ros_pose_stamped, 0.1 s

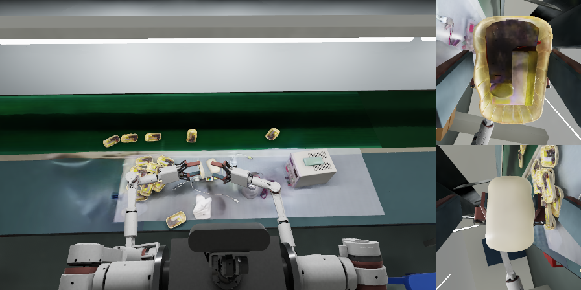R 522 29 188, 40 90 -16, -25 -6 -97, 78. L 534 91 179, 23 -97 0, 26 6 96, 60. Camera -82 35 1338, 54 -3 -84, -3 -100 2
right_pose: {position: {x: 0.5224, y: 0.0285, z: 0.1881}, orientation: {x: -0.725, y: 0.232, z: -0.068, w: 0.645}}
right_gripper: {position: 0.0778}
left_pose: {position: {x: 0.5343, y: 0.0913, z: 0.1792}, orientation: {x: 0.685, y: 0.175, z: -0.012, w: 0.707}}
left_gripper: {position: 0.0596}

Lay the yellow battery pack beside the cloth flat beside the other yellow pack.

right_pose: {position: {x: 0.5164, y: 0.0460, z: 0.1881}, orientation: {x: -0.729, y: 0.230, z: -0.066, w: 0.642}}
right_gripper: {position: 0.0782}
left_gripper: {position: 0.0401}
